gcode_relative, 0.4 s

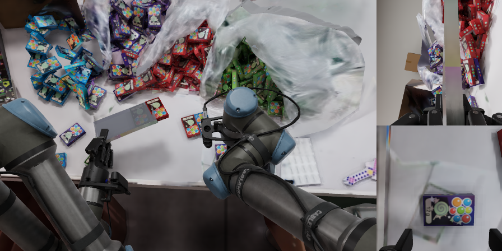R 452 -116 62, 1 0 -100, 100 4 1, 88. L 485 262 125, 99 -13 -5, -8 -21 -98, 23. Camera 81 22 1023, 43 -1 -90, -2 -100 0

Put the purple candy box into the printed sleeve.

T1 G91 G1 X0.2 Y-4.6 Z-38.6
T2 G91 G1 X0.0 Y0.0 Z0.0 A0.0 B0.0 C0.0 S0.0
